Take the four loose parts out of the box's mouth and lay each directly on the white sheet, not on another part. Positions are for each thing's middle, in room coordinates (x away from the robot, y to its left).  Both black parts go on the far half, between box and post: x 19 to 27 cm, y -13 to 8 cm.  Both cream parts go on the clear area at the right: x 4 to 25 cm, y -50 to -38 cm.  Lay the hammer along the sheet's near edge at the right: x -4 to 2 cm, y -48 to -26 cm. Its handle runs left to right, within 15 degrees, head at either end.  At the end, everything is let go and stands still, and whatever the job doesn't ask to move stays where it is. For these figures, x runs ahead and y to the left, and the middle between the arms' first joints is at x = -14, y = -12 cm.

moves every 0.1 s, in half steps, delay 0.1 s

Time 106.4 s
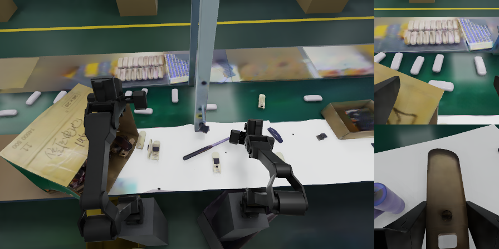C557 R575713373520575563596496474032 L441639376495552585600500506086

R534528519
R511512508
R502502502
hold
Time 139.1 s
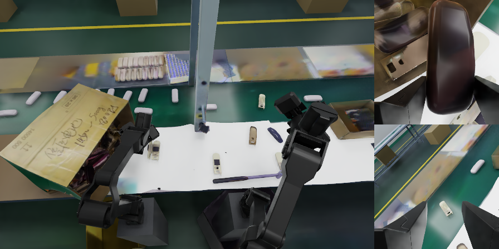C557 R591629351542535584566552446032 L447697356475585545585497553037

L511488494500506500494
L498498500500500500504
hold
hold
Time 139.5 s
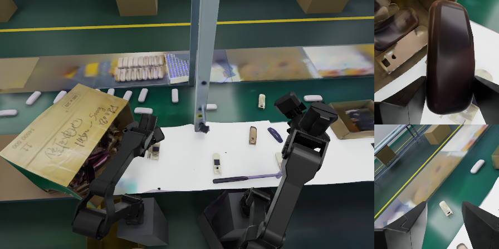C557 R591629351542535584566552446032 L448695355475585546586497551037

hold
hold
L507504505498504500500
L525508518496516499500
L550516532490534500500
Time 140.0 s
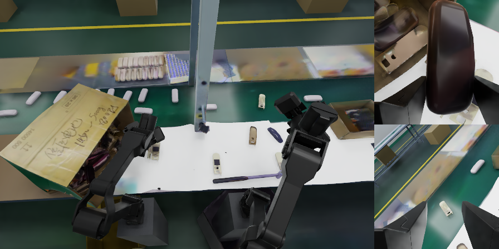C557 R591629351542535584566552446032 L449696356476586546587498550037

L576528544486550498500
L596538551484562499500
L608546551484570499500
L615552548486574498500
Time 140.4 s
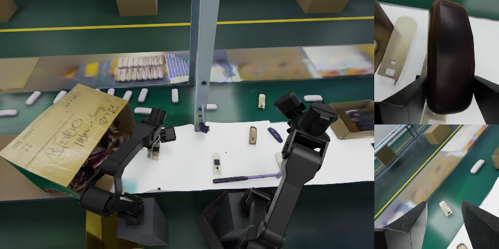C557 R591629351542535584566552446032 L464702365494590542599499516037

L616556542489574496500
L608556531491568495500
L595548521493558495500
L573540512495544497500
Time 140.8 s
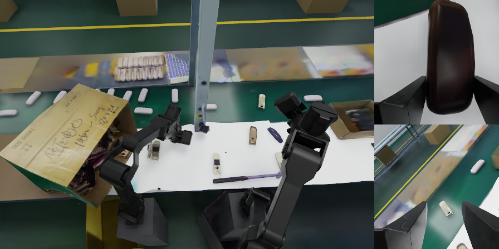C557 R591629351542535584566552446032 L488714372517594531593495464037

L544524507497526496500
L517510505500512500500
L504502501
hold
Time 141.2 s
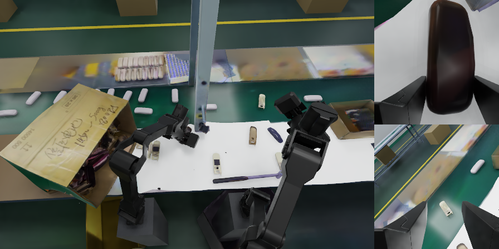C557 R591629351542535584566552446032 L493718373522594527588493453037

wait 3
L500498500500500500514
L502496500500500500512
L500490500500500500507
L498482498
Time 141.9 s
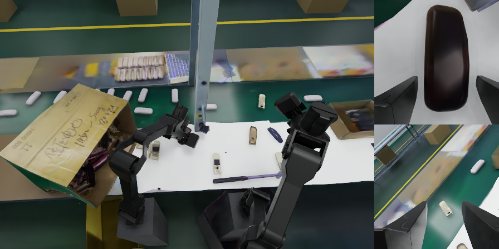C557 R591629351542535584566552446032 L494717373522594527588493453046

L498476498
L500472498
L498474498
L498472498
